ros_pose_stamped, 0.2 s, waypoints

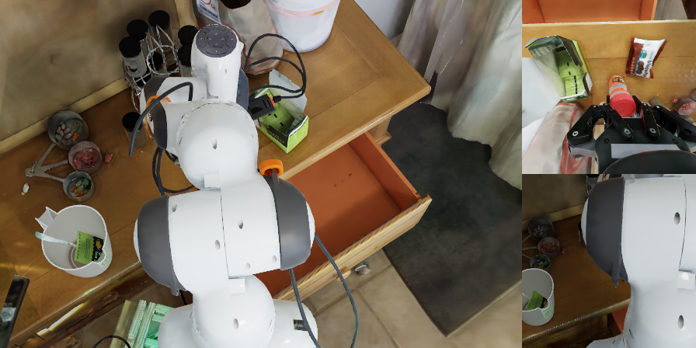R 470 186 108, 12 12 -98, -70 71 0, 53. Camera -206 -91 1384, 40 10 -91, 25 -97 0
pose: {position: {x: 0.4701, y: 0.1855, z: 0.1084}, orientation: {x: -0.379, y: 0.921, z: 0.034, w: 0.080}}
gripper: {position: 0.0528}

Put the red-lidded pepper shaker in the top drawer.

pose: {position: {x: 0.4549, y: 0.1548, z: 0.1338}, orientation: {x: -0.379, y: 0.922, z: 0.032, w: 0.079}}
gripper: {position: 0.0310}
